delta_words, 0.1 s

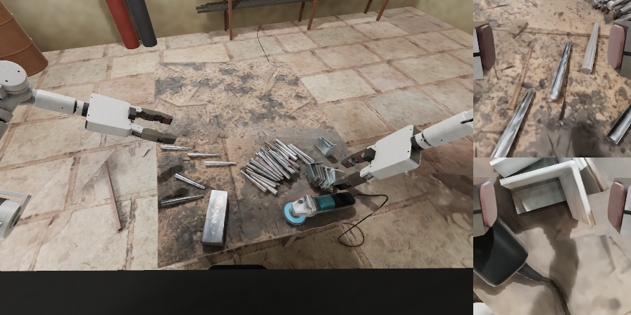R 428 717 436, -32 93 20, 53 0 85, 101. L -273 616 592, 78 57 24, 29 1 -96, 102. Base. Camera 812, 0 81 59, 100 0 0

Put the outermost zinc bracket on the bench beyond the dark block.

R left 1 down 2 tipaway 0 L right 0 tipaway 0 B500500500
